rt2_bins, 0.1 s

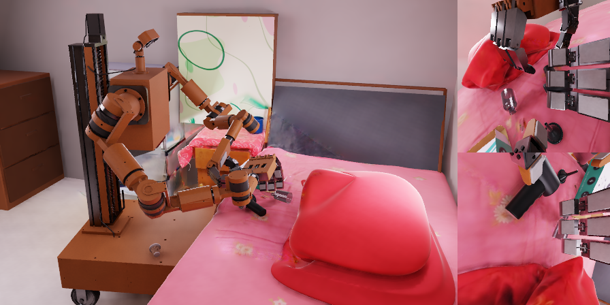R 508 -166 96, 6 0 -100, -90 -44 -5, 64, tips -134 -48 135, -164 -119 133, -142 -149 130, -119 -175 116. L 437 -17 94, 94 -5 -33, -5 -100 1, 35, tips -136 63 125, -131 103 125, -107 130 125, -83 154 113. Camera 570 -1773 860, -10 93 -34, 99 11 0

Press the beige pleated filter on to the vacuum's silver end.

0 128 128 128 128 128 128 115 128 128 128 128 128 128 128 128 128 128 128 128 128 128 128 128 128 128 182 128 128 128 128 128 128 128 128 128 128 128 128
